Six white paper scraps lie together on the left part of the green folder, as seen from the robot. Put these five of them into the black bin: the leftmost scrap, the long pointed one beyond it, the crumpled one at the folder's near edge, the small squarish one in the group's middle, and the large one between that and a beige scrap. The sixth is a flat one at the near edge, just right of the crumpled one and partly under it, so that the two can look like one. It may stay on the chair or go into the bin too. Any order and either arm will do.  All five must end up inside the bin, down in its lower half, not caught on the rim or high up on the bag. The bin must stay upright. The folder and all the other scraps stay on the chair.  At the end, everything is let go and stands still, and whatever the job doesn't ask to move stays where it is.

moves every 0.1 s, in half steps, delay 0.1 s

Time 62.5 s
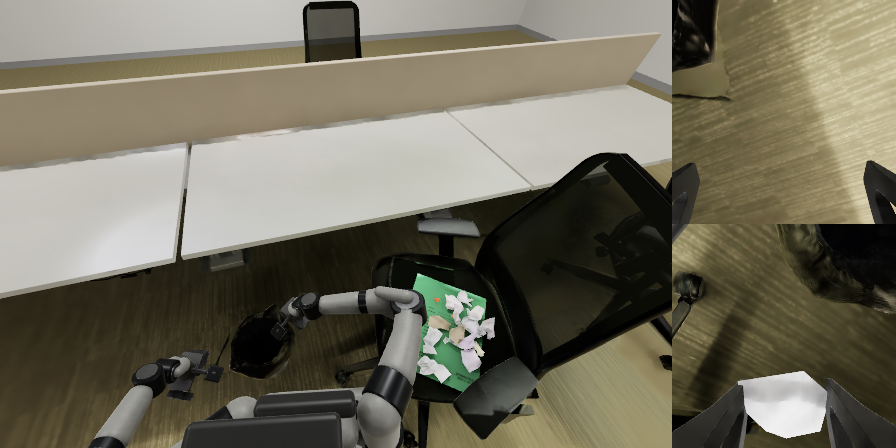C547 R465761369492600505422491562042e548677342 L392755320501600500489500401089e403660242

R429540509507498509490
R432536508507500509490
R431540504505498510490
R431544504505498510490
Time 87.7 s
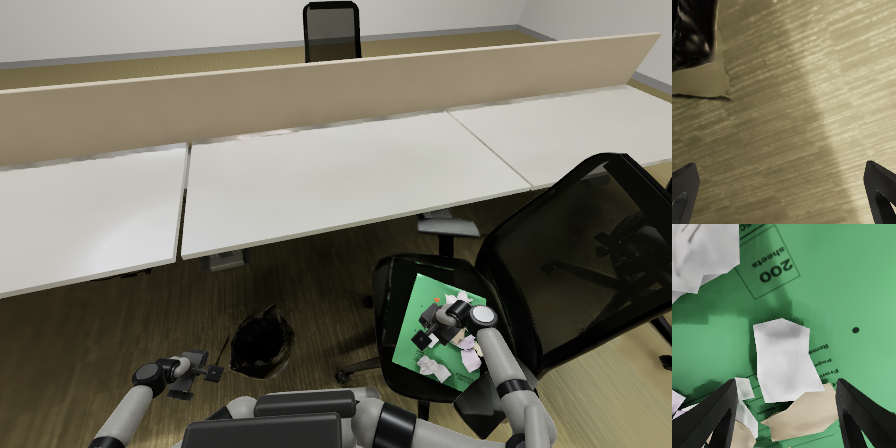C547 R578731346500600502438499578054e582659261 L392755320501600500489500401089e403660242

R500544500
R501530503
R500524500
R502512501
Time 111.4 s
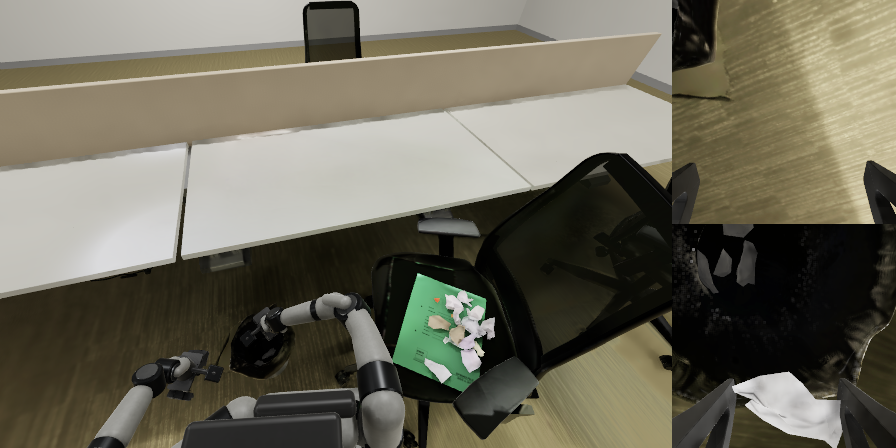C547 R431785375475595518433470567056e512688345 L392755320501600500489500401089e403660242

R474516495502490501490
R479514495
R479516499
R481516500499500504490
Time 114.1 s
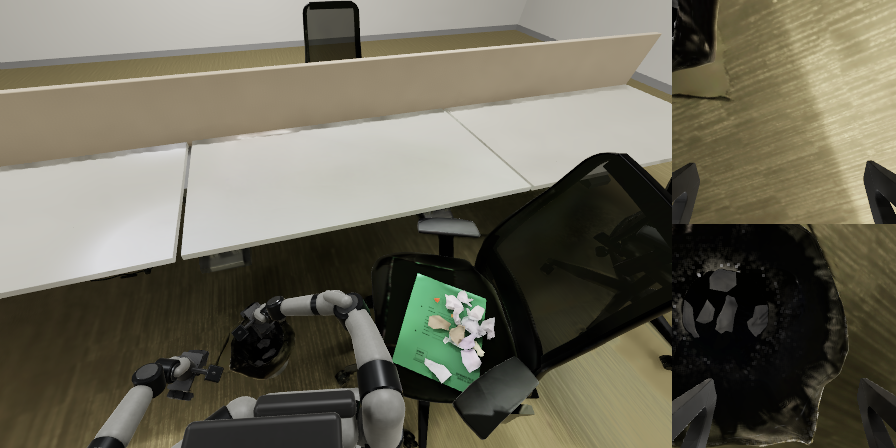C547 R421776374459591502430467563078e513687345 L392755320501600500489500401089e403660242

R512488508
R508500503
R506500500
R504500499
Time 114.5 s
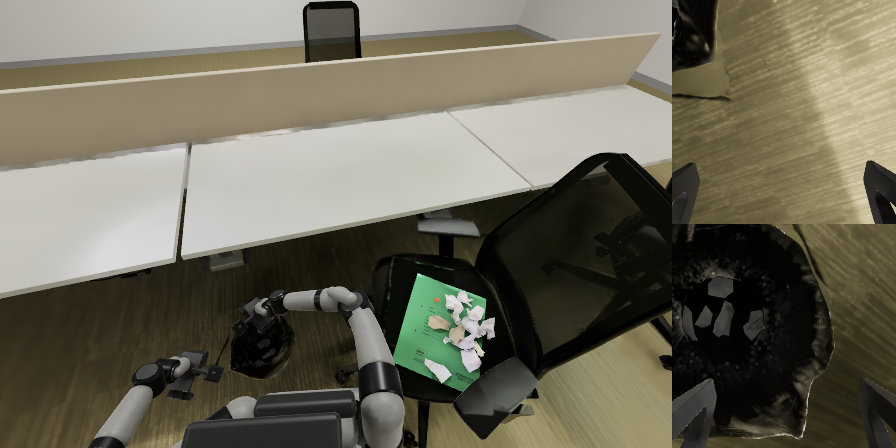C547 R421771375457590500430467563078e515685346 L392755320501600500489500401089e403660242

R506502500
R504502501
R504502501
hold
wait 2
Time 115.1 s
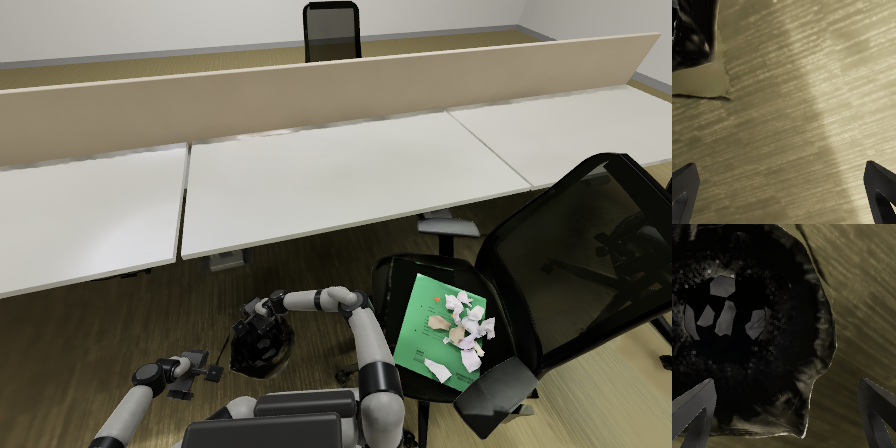C547 R421772375458591500430467563078e515685346 L392755320501600500489500401089e403660242

hold
hold
hold
hold
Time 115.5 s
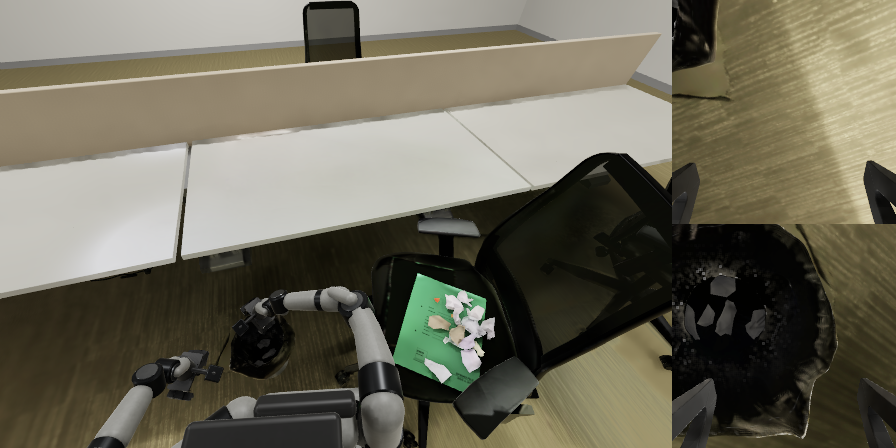C547 R422772375458591500430467563078e515685346 L392755320501600500489500401089e403660242

hold
hold
hold
hold
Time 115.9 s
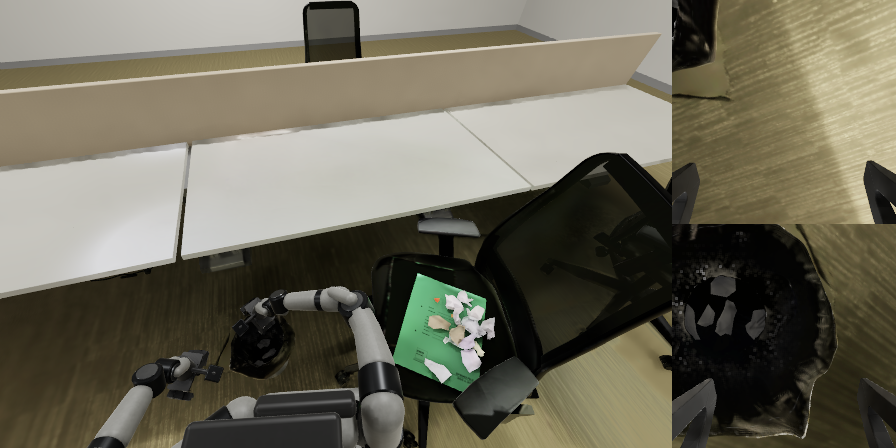C547 R422772375458591499430467563078e515685346 L392755320501600500489500401089e403660242

done
